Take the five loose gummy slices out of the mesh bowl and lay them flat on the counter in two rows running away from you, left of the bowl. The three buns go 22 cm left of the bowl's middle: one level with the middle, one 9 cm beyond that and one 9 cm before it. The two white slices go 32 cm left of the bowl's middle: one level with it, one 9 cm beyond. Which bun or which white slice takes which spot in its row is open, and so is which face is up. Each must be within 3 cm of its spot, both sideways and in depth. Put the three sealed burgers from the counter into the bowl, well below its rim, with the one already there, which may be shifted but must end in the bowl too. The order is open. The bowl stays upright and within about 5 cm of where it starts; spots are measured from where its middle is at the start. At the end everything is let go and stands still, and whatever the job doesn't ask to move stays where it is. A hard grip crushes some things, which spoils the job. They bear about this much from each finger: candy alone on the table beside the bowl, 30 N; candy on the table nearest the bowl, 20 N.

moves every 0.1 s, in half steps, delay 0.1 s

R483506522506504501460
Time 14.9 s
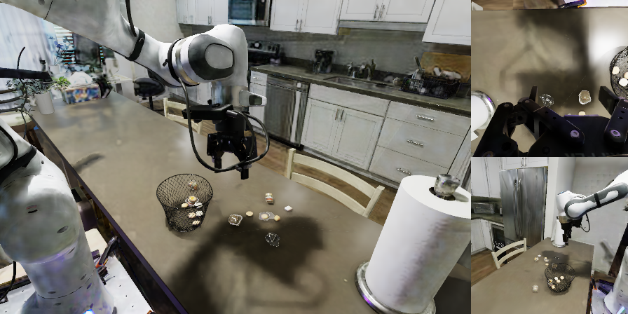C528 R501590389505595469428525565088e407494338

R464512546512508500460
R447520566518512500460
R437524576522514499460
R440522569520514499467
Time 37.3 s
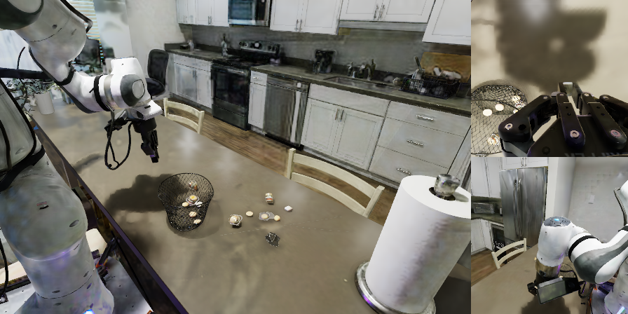C528 R431617459515599502493499600015e406495355

R443530547
R443538549497502506490
R445546551
R436554558
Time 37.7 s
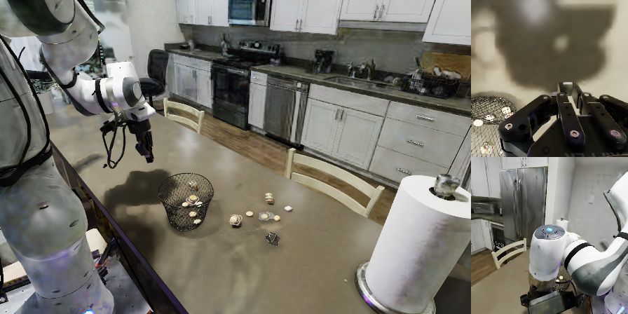C528 R424622466516599502493499600015e412496363

R446544545
R444554543499500506490
R450560540
R451564538
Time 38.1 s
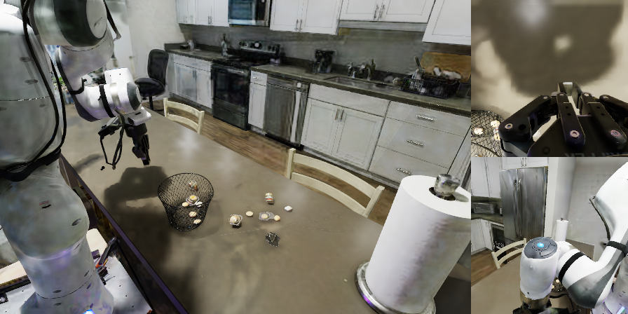C528 R418628472515599502494499600015e420499372

R455560534
R464556528
R473548521
R480542514
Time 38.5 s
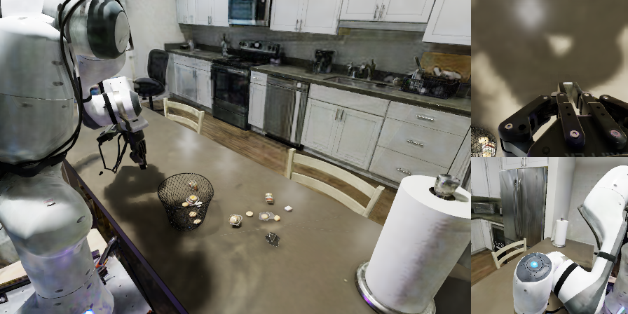C528 R413636477515599502494499600015e425503380

R485536510
R485530508
R485526506
R485524506
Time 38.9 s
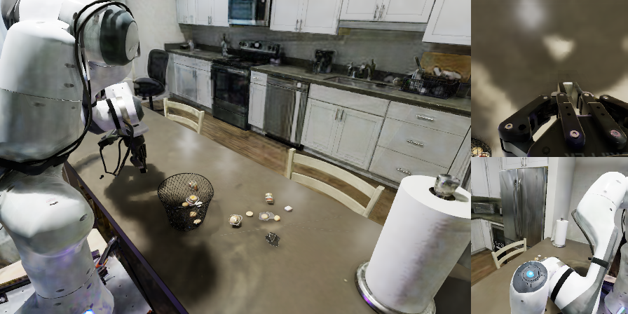C528 R412641478514599502494499600015e427506385

R485524504
R487522504
R488518502
R490512503
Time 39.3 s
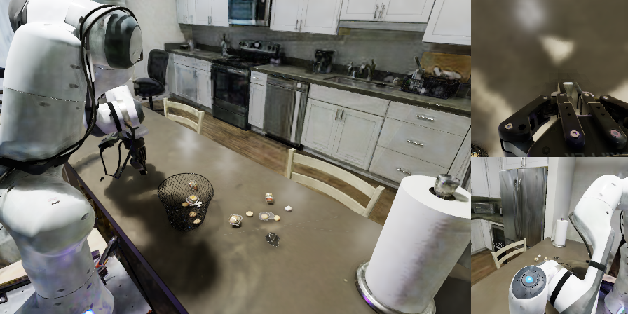C528 R411644479514599502494499600015e428507387

R490508501
R490506501
R490504499
R490504499
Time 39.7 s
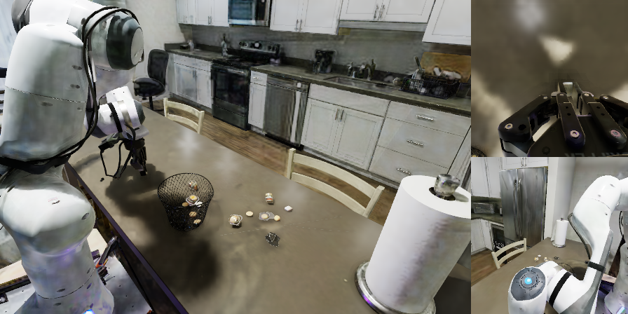C528 R411644479514599501494499600015e428508387

R492504499498500500516
R494502499498500500516
R498502500498500500516
R500500498498502502507
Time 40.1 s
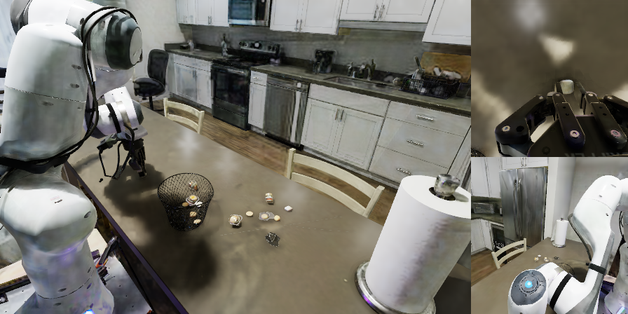C528 R410645479514599501493499600028e427508388

hold
hold
hold
hold
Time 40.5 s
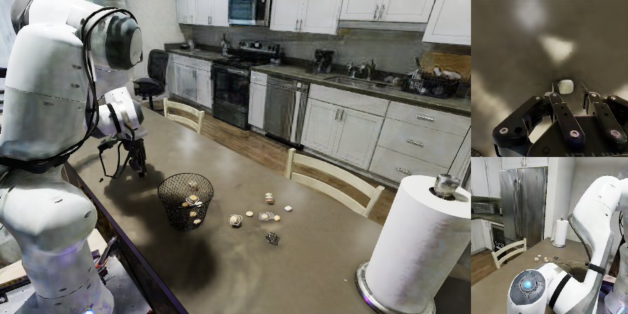C528 R410645479514599501494500600031e427508388

hold
hold
hold
hold
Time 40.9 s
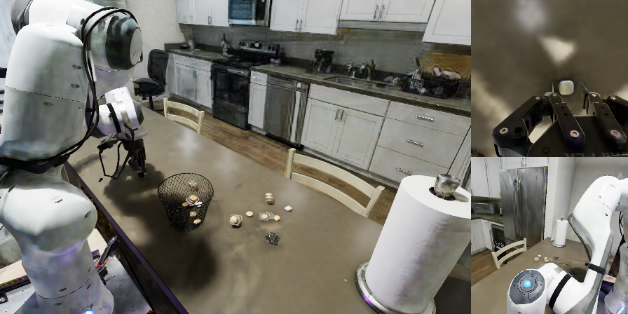C528 R410645479513599501495500600031e427508388

hold
hold
hold
R510468487
R520440472
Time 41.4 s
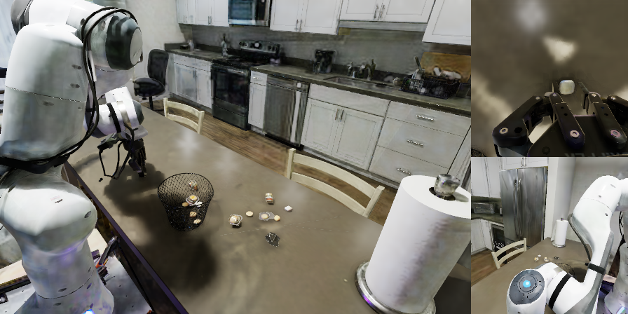C528 R410645479513599500495500600031e427507387

R547414450502498500500
R572400425502498500500
R582410410
R585424404503498494500
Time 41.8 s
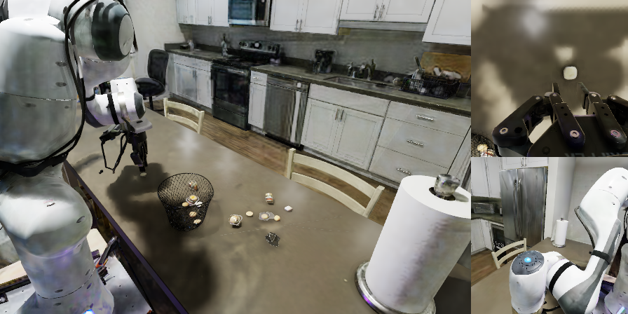C528 R416634474507600499495501600031e424502377

R579436406503498494500
R577446409
R578450413503498494500
R580452416503500494500
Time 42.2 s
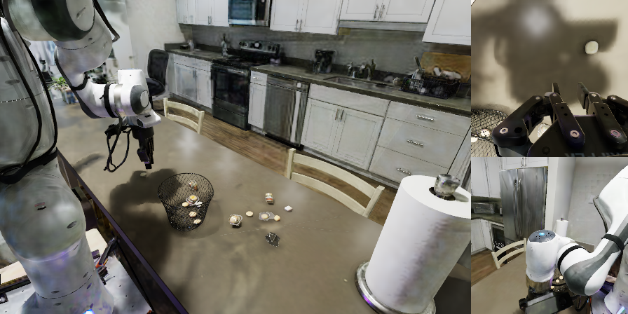C528 R424627464506600499494501600031e415496365

R582456416503500496500
R584458416
R582460416503500496500
R582466416502500498500
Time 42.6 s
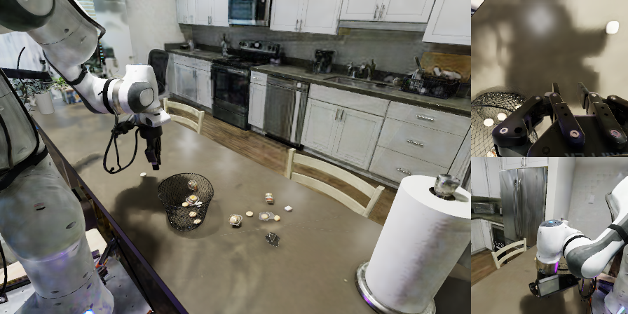C528 R435621454505600499493501600031e408494355

R580470416
R577472417502502498500
R577480417502502500500
R577486417
